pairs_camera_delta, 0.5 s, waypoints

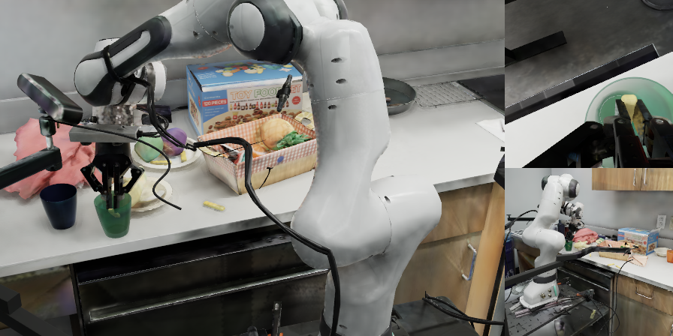R -295 81 1389, -3 99 14, -100 -4 7, 12. Camera 1016, 0 -87 -49

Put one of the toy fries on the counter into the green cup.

position x=-1 y=+4 z=+5 rotation rx=+0.7 ry=-0.3 rz=-0.4 grip=-12
